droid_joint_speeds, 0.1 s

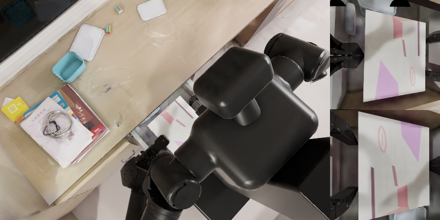R joints 23 -41 54 -133 38 54 44, 92 -55 96, 1 36 -93, 100 -2 0, 108. L joints 48 61 -13 -137 -21 32 -43, 97 189 125, 0 -36 -93, -100 1 0, 0. Camera 63 207 1296, 13 -13 -98, -70 -72 0

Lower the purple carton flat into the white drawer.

[0.11, -0.21, -0.08, -0.34, 0.01, 0.11, 0.05, 0.00, 1.08, 0.16, 0.99, -0.09, 0.52, -0.49, 0.50, 1.00]
